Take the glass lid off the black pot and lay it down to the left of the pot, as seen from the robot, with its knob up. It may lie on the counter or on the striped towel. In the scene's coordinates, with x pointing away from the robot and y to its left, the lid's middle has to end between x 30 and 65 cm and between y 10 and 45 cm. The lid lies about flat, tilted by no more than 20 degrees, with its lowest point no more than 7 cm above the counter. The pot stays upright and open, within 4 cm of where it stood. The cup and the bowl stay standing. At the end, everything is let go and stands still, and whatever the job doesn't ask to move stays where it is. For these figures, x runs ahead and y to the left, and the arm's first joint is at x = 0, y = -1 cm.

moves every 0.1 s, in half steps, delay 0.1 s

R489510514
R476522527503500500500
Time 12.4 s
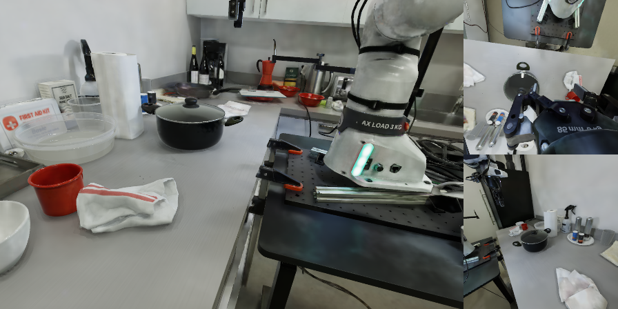C527 R504498413500599489485489402089e611408372

R456542552
R441558571506500499500
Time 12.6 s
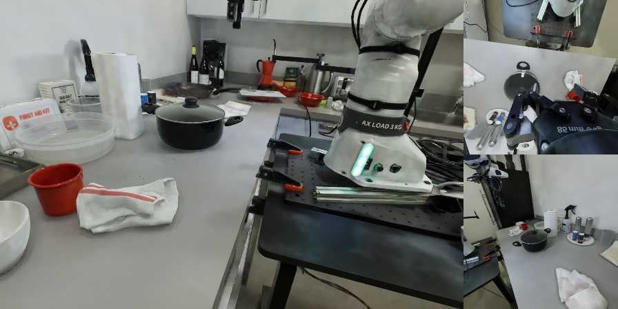C527 R502499414499599489484489402089e610407372

R422576594507498498500
R409588611508496496500
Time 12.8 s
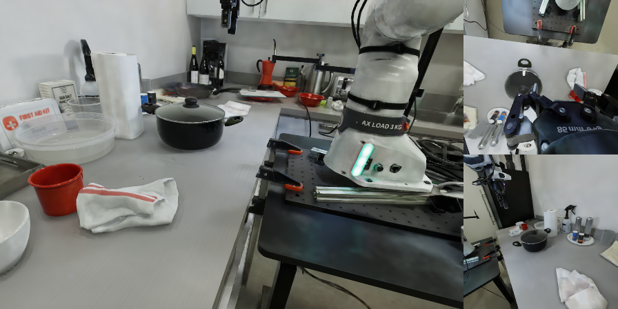C527 R499504418498599490483490402089e604405374

R400598622509496495500
R394606626511496493500
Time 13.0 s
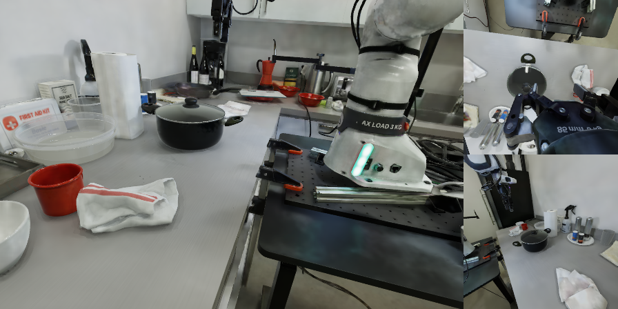C527 R493510425497600492483492402089e595403378

R394610623509496495500
R394614617508496496500
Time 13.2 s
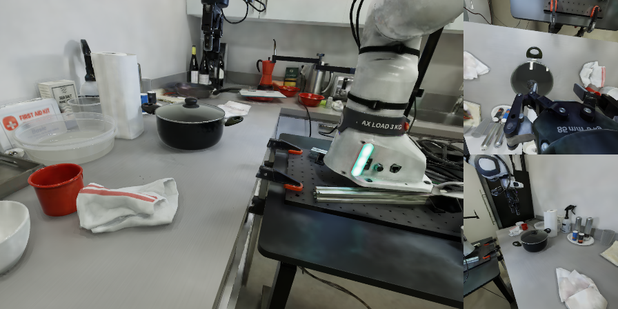C527 R487517434498600495483495402089e582402382

R403608602507498498500
R413602589507498498500
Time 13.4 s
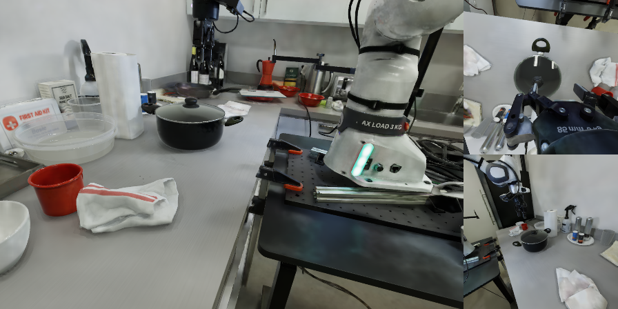C527 R480526441499600497484497401089e570404386

R431584570
R445568556
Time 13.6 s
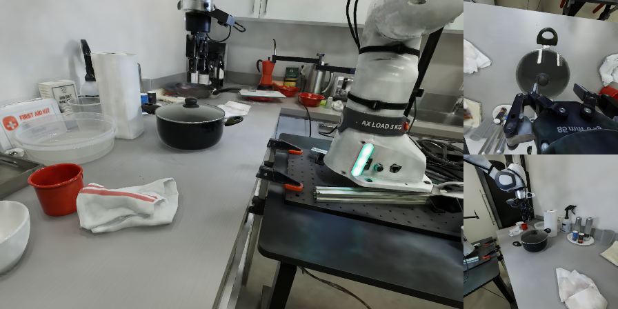C527 R475534447500600499483499401089e559407389

R462540538
R476516527
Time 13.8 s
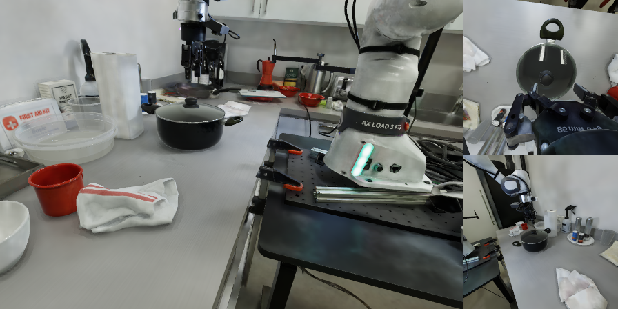C527 R472539450501600500484500401089e552409391

R485500519
R489492514
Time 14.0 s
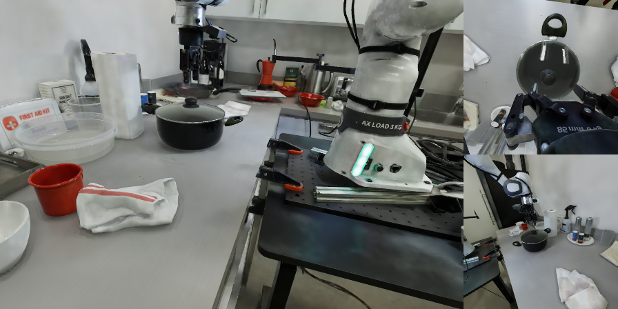C527 R471541451501600500484500401089e550411392

R490492512
R491494511
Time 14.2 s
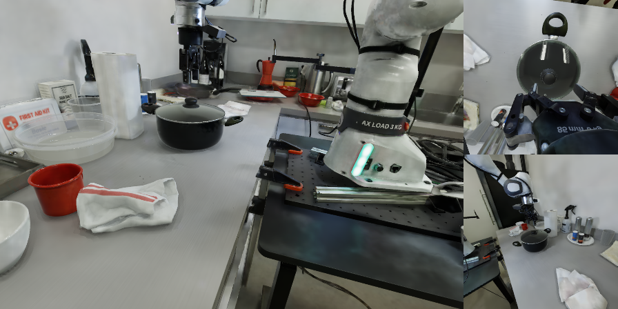C527 R470541451501600500484500401089e549411392

R495496509
R498498506
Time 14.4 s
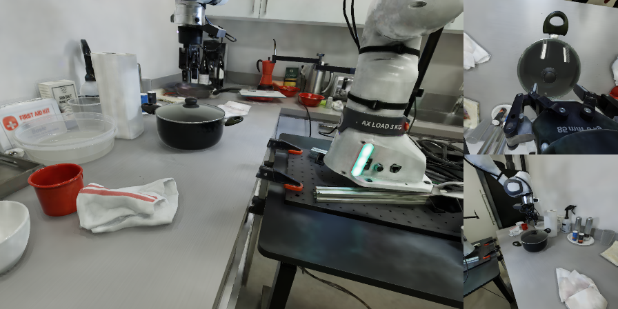C527 R469540452500600500484500401089e550411393

hold
hold
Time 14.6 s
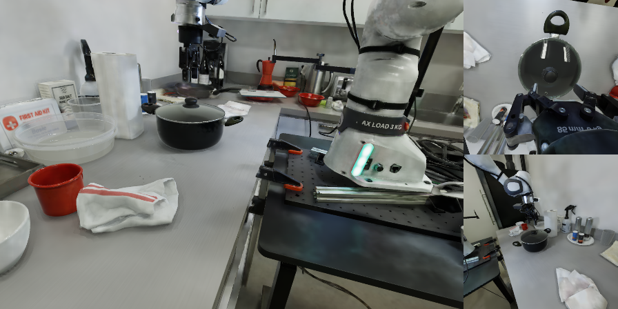C527 R469540453500600500484500401089e550411393

hold
hold
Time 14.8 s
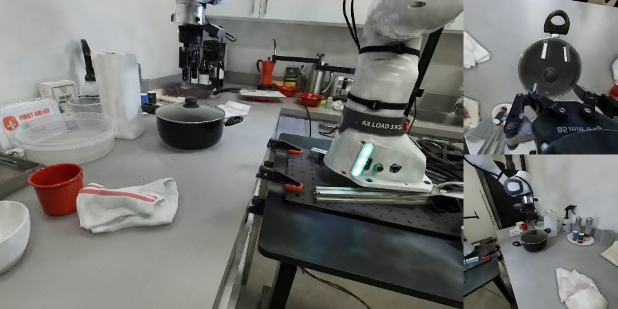C527 R469540453500600500484500401089e549411393

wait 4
R500512497
R501526498
R500544500
R499556502
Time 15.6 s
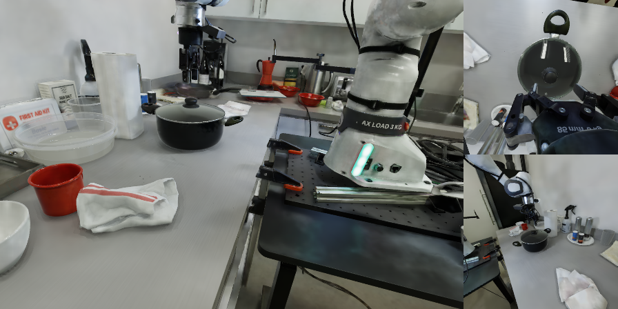C527 R470542453500600499484499401089e548411393

R499564502
R499566502
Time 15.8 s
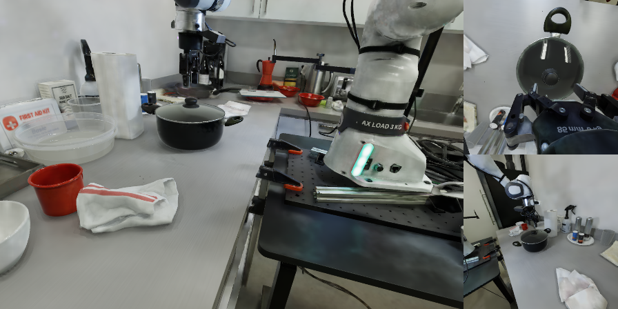C527 R470546453501600499484499401089e546413394

R499558502
R499550502
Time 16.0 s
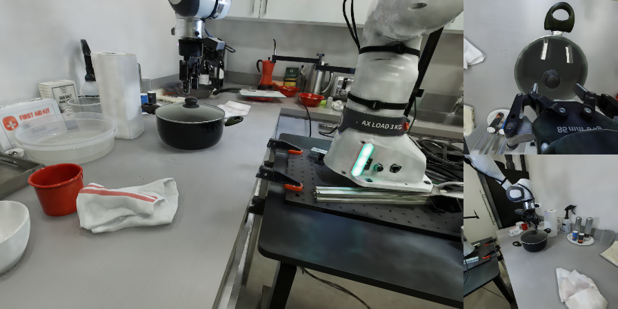C527 R470551453501600499484499401089e543414395

R497538500
R497528500
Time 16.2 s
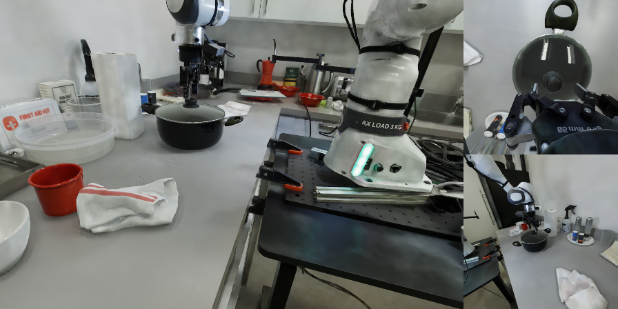C527 R470555453501600499484500401089e541416395

R497516500
R497508500
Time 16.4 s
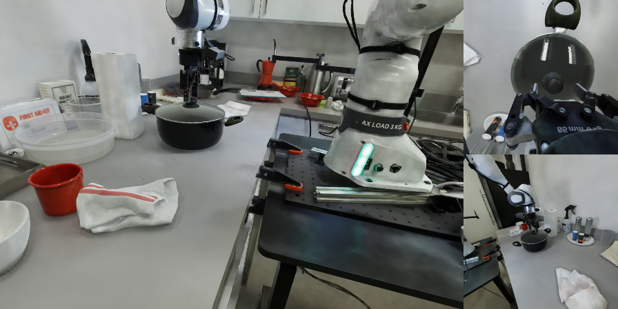C527 R470557453501600499484500401089e540417396

R497502500
R496500499
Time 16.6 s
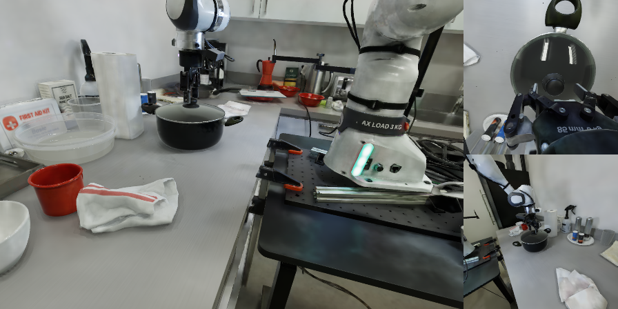C527 R470557453501600500484500401089e539417396

R498500499500500503460
R500500497500500500460
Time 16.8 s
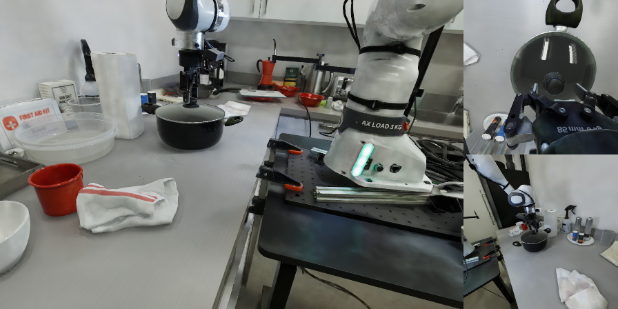C527 R469557453500600500484500401088e539417396

R501500498500500500460
R501500498500500500460
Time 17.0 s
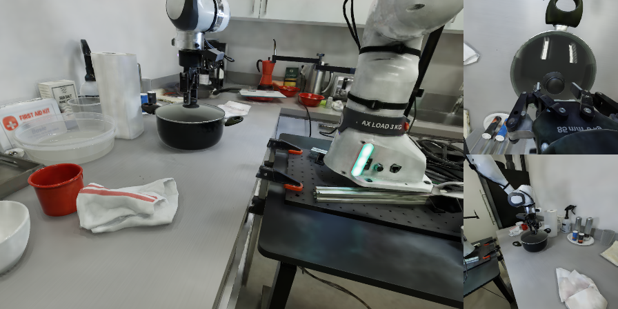C527 R469557453500600500484500401072e539417396

R503500500500500500460
R503500500500500500460
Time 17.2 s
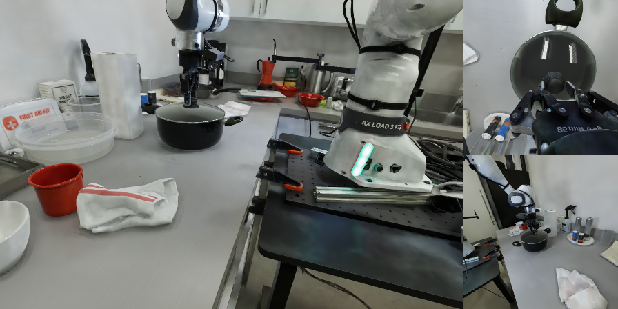C527 R469557453500600500484500401052e539417396

R504500498500500500460
R502500497500500500460
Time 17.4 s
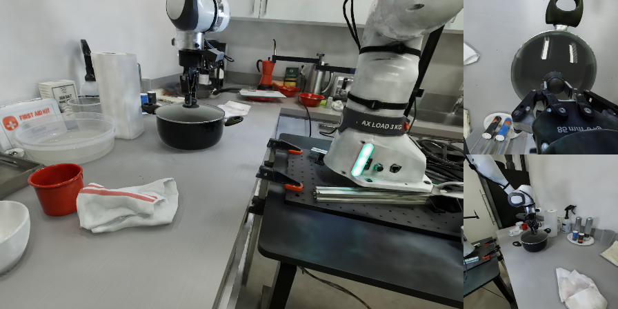C527 R469557453500600500484500401046e540417397

R502500497500500500460
R502500497500500500460
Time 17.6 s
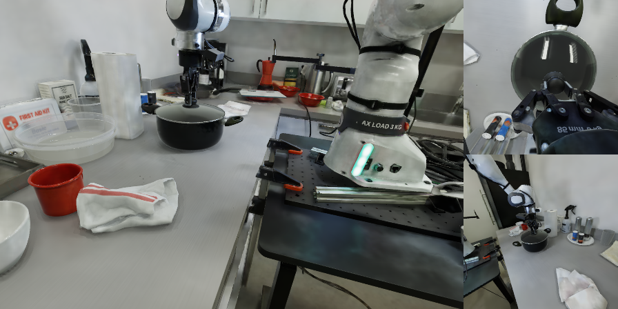C527 R469557453500600500484500401046e540417397

R502500497
R502500497
R502500497
R502500497
R502500497
R502500497
R502500497
R502500497
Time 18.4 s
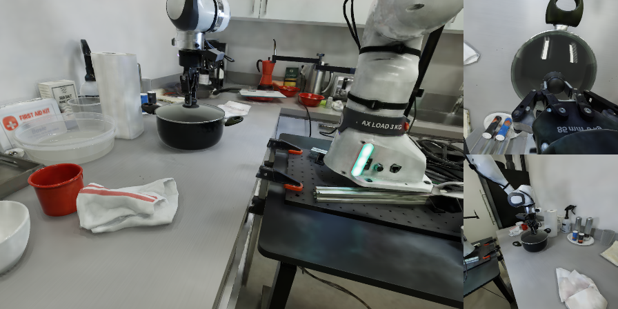C527 R469557453500600500484500401046e540417396

R502500497
R502500497
R502500497
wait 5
R501494498
R501488498
R501476498
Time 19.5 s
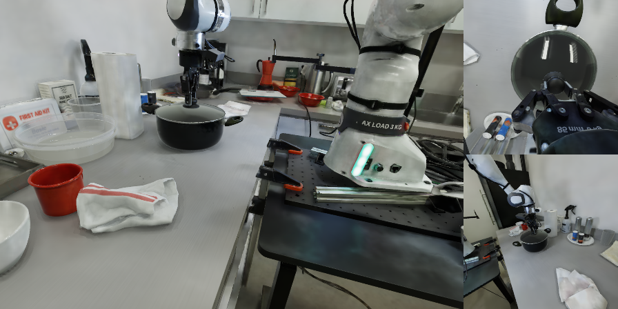C527 R469557453499600500484500401046e540417396

R501466498
R500450500
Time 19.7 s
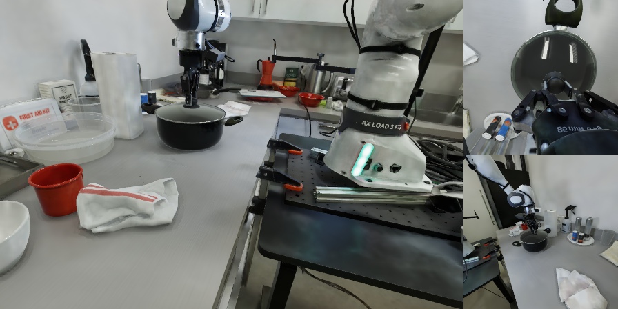C527 R470557453500600500484500401046e540417396

R499434502
R496404499
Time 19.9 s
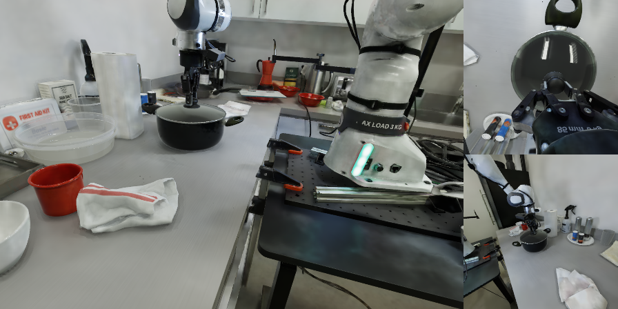C527 R470557452500600499485499401046e541416396

R494380495
R489376456
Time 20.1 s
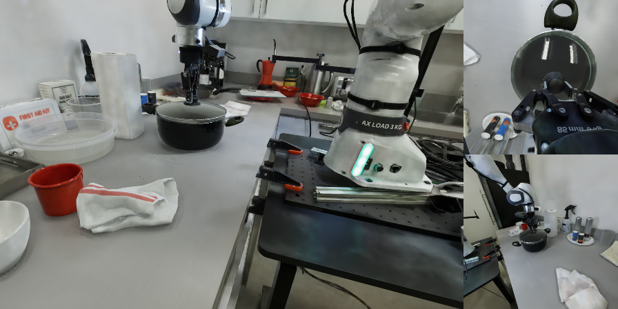C527 R470553451501600498485498401046e543415395

R487382420
R486414376
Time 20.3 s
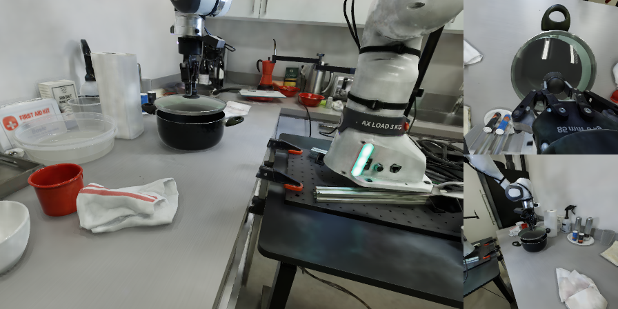C527 R470546448501600498486498401046e547412393

R486442351
R486462338
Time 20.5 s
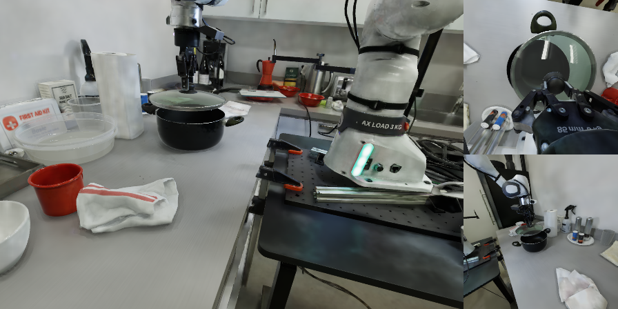C527 R469542438501600498486498401046e552409389

R485472339502502507490
R480474346503504512490
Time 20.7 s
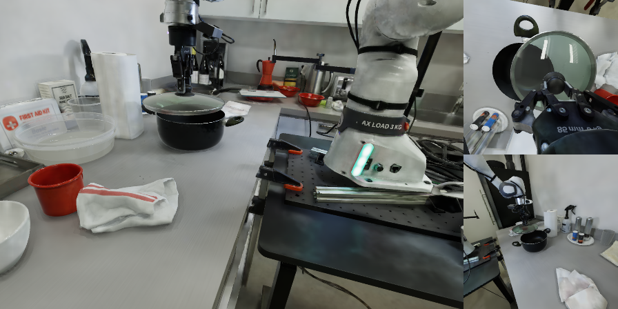C527 R469542424502600497486497401046e555407386

R478472352502504517490
R475470352501504518490
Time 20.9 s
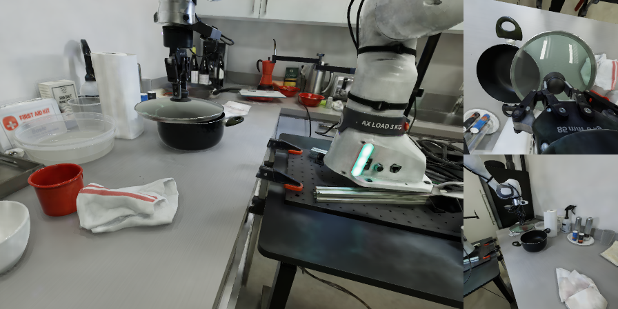C527 R468543410501600497487497401046e557406383

R472470349499506520490
R468468344497506520490
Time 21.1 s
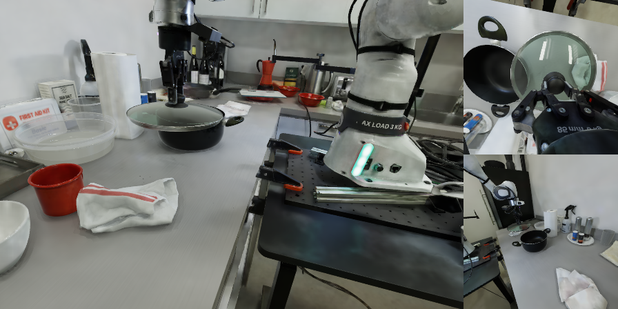C527 R468543398499600497487496401046e560405381

R467470340495506522490
R465476339495506522490
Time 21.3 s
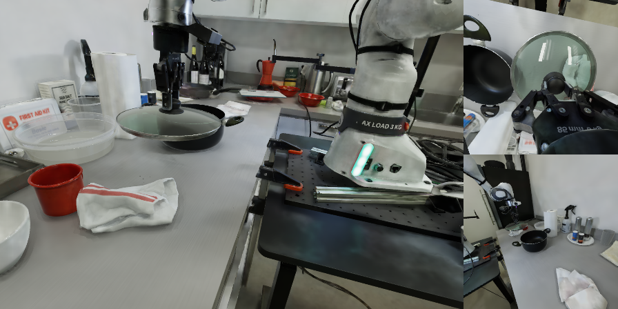C527 R468543385496600496488495401046e561405379

R464484340494506521490
R462512352494508521490
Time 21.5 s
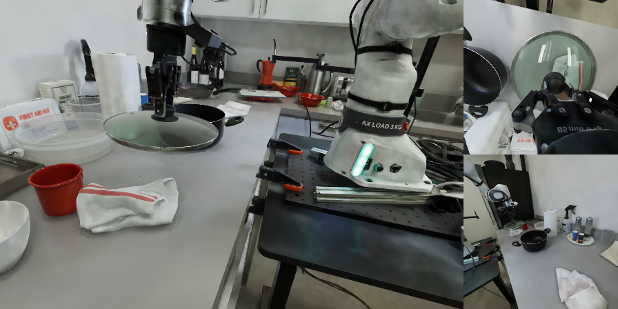C527 R467544372492600495488494401046e562404376

R461538364492508519490
R460566394495508516490
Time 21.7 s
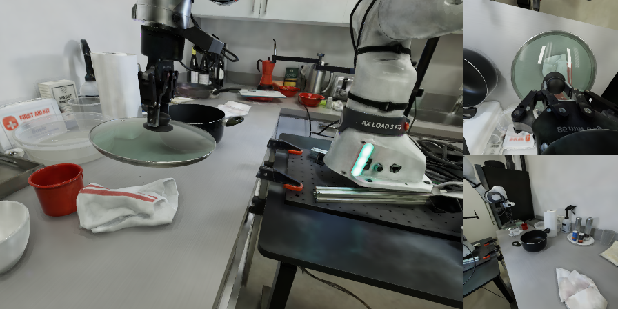C527 R467546360488599494488492401046e561405374

R457584419494506513490
R454578448495506509490
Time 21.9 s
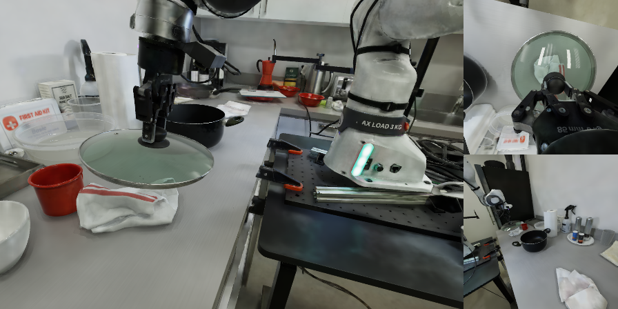C527 R468551352486599493488491401046e556406372

R452568467497506507490
R448536479497506507490
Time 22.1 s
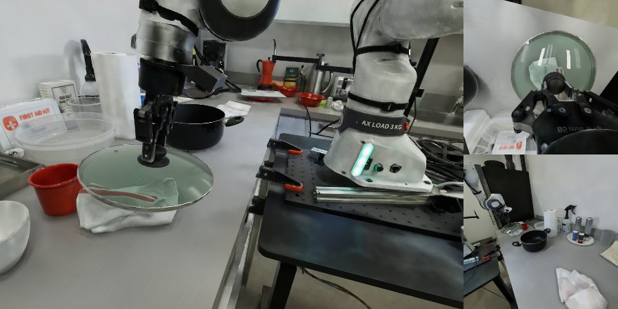C527 R469558349485599492488490401046e549409370

R444508483498506509490
R444490486498506509490
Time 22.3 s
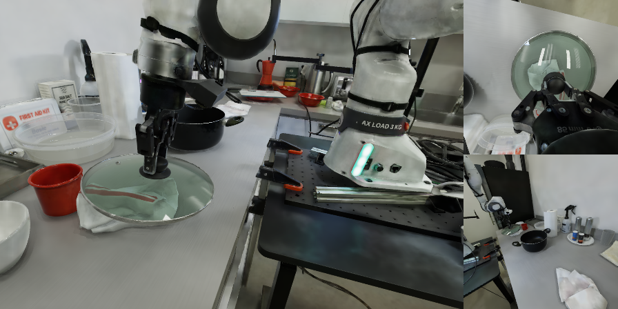C527 R469563348485599492487490401046e545411369

R446480488498504509490
R449478490498504509490
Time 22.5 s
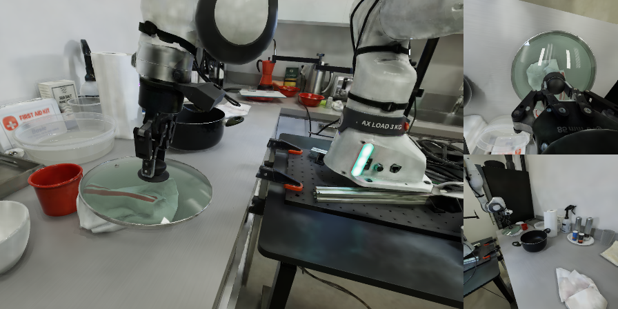C527 R468564347485599492487490401046e543412369

R452480493498504509490
R461484494499504507490
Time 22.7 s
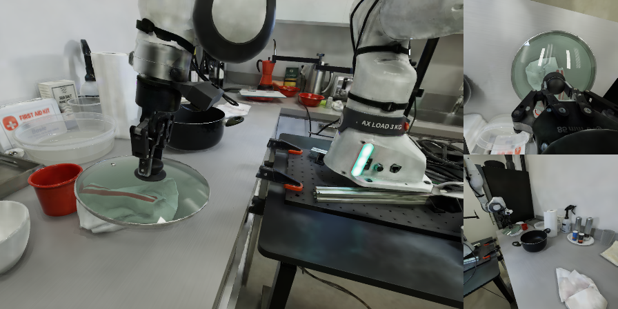C527 R466563347484598492487489401046e543412369

R474492497
R488498498
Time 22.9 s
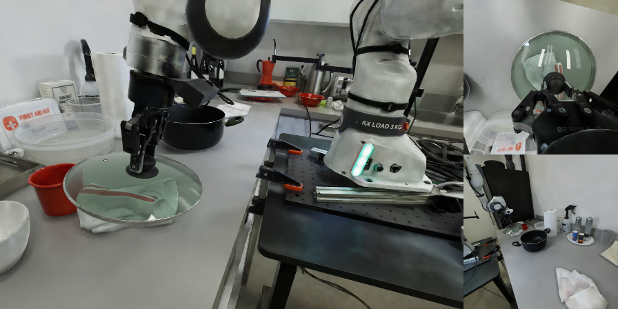C527 R463561346482598491486489402046e543412369

R497504500
R502504501
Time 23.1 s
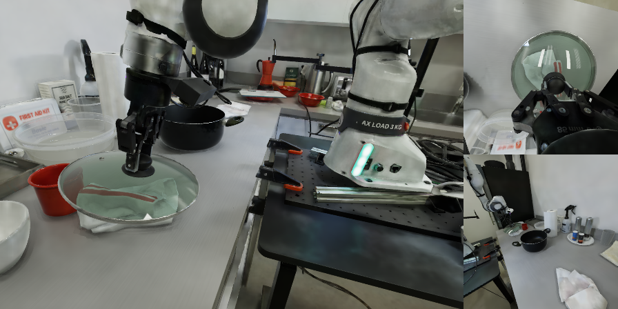C527 R462561346481598491485489402046e543412368

R503502502
hold
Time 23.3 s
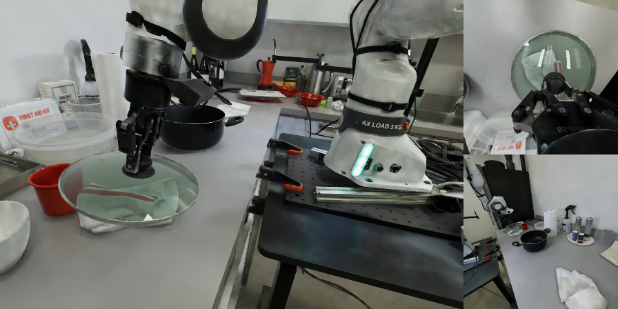C527 R462561346481598492485489402046e543412368

hold
hold
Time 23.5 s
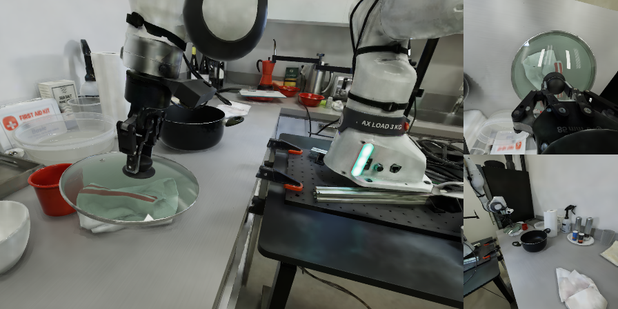C527 R462562346481598492486489402046e542412368

hold
R502510501
R502522501
R502534501
R502542501
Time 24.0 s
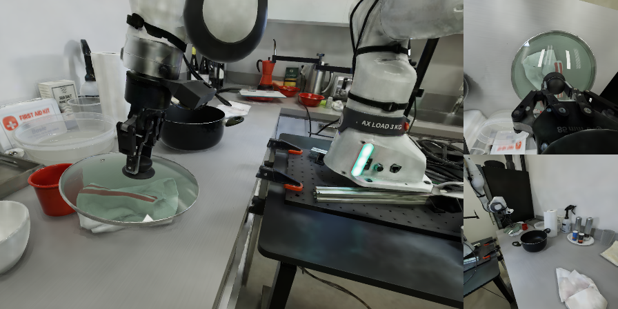C527 R462562346481598492486489402046e542413368

R502542501
R499538502
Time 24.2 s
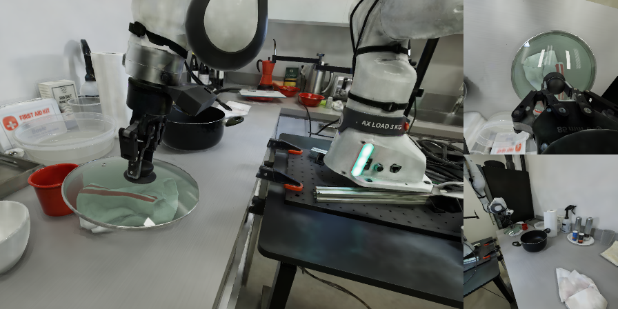C527 R462565346481598492485489402046e540414368

R496530502
R494524501
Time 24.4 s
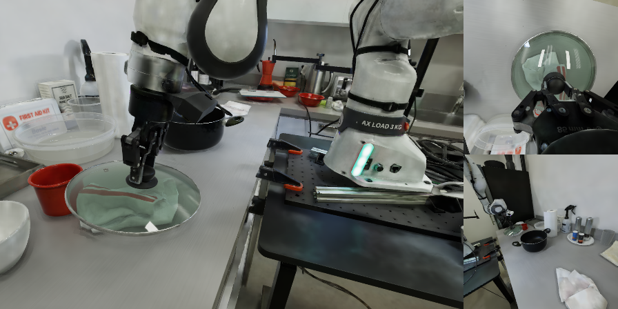C527 R463568346481598492485489402046e537415367

R494516501
R496508502
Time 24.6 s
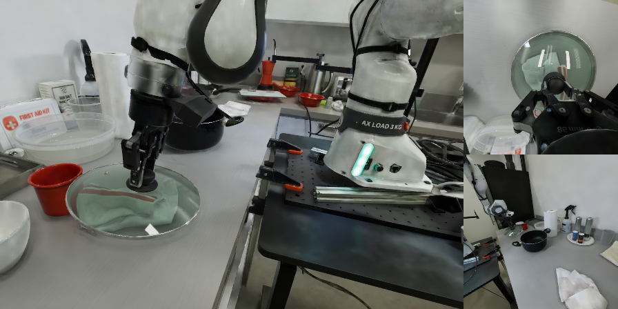C527 R462569346481598492485489402046e536416367

R496504502
R496502502
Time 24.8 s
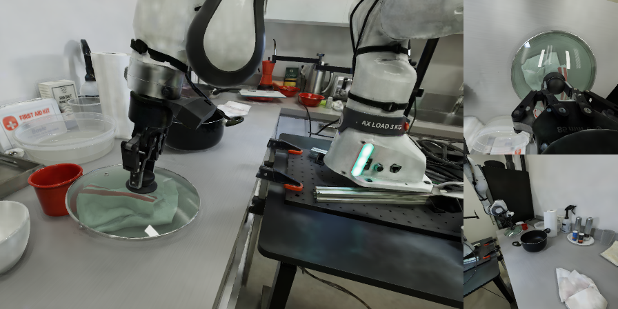C527 R462570346481598492485489402046e535417367

R499504502
R499504502
R499504502
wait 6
R500502503500498500540
